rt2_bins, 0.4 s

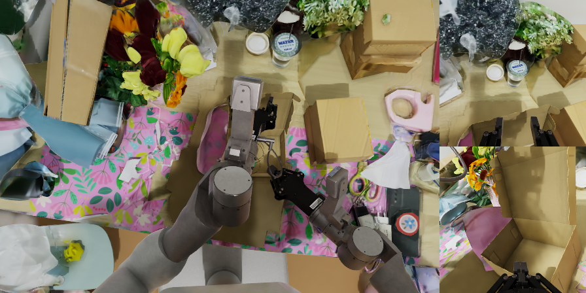R 318 -125 84, 72 65 -23, 54 -74 -41, 0. L 437 -91 233, 80 -32 -51, -28 -95 15, 38. Camera 160 4 973, 24 -1 -97, -5 -100 0

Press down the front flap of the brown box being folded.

0 128 128 128 128 128 128 255 148 126 117 128 126 125 118
